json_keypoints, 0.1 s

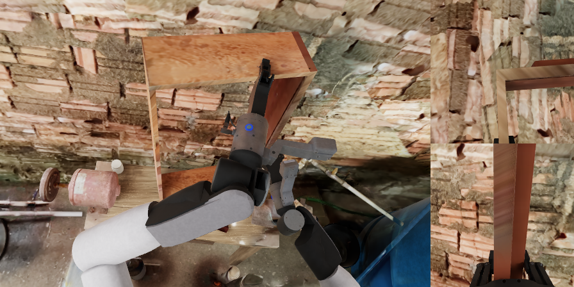R 614 -115 340, 99 17 0, 17 -99 1, 39. L 586 -7 719, 96 -28 -1, 0 4 -100, 14. Camera 158 180 1179, 47 -14 -87, -6 -99 13
{"right": {"points": [496.2, -135.5, 340.1, 609.4, -86.0, 339.9, 619.4, -144.0, 340.3]}, "left": {"points": [470.5, 26.7, 720.0, 585.7, -6.4, 702.2, 585.6, -7.7, 736.3]}}

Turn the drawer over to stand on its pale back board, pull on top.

{"right": {"points": [496.1, -136.9, 348.4, 612.7, -106.7, 348.2, 616.1, -126.4, 348.8]}, "left": {"points": [469.4, 32.9, 724.9, 584.7, -0.7, 715.5, 584.5, -1.0, 735.5]}}
